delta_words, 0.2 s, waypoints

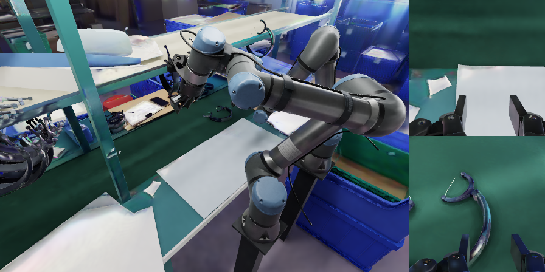R 213 750 1270, -30 73 62, 91 0 42, 42. L -81 421 689, -32 88 36, 72 -3 70, 42. Camera 842, 0 63 78, 100 0 0

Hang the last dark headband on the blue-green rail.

R left 3 down 7 away 5 tipaway 0 open 1 L right 0 close 1
